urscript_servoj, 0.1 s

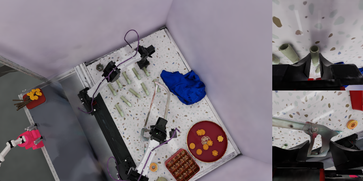R joints 31 101 95 -83 16 58, 272 -164 166, 15 -23 -96, -46 -87 14, 69. L joints 4 147 133 -76 0 -84, 492 301 19, -1 0 -100, 100 -4 -1, 25. Camera 219 -13 1434, 9 13 -99, 84 -54 0
servoj([0.5354, 1.7693, 1.6581, -1.4507, 0.2805, 1.0066]) # right
rq_move(57) # right
servoj([0.0665, 2.5670, 2.3261, -1.3326, -0.0019, -1.4634]) # left
rq_move(183) # left

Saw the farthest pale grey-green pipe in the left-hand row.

servoj([0.5563, 1.7609, 1.6377, -1.5791, 0.1813, 1.2376]) # right
rq_move(168) # right
servoj([0.0672, 2.5619, 2.3253, -1.3337, -0.0072, -1.4541]) # left
rq_move(255) # left
